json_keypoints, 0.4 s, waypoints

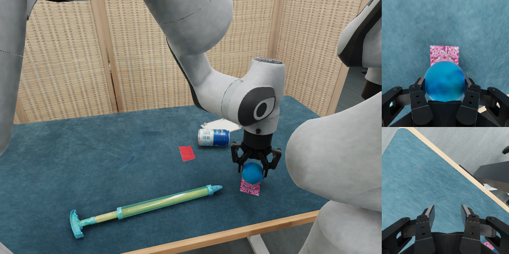R 242 -530 184, -1 0 -100, -62 78 0, 42. L 306 -256 60, -3 -2 -100, -54 -84 3, 53. Camera -147 54 543, 82 -22 -53, -26 -97 0
{"right": {"points": [243.0, -529.4, 303.6, 261.6, -554.1, 183.6, 223.1, -505.6, 183.7]}, "left": {"points": [310.3, -254.0, 179.5, 286.8, -287.2, 60.8, 326.1, -225.7, 58.3]}}

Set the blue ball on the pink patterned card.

{"right": {"points": [243.1, -530.2, 302.9, 262.3, -554.2, 182.8, 223.7, -505.6, 183.0]}, "left": {"points": [313.2, -262.2, 159.5, 304.6, -276.4, 39.6, 321.7, -248.4, 39.5]}}
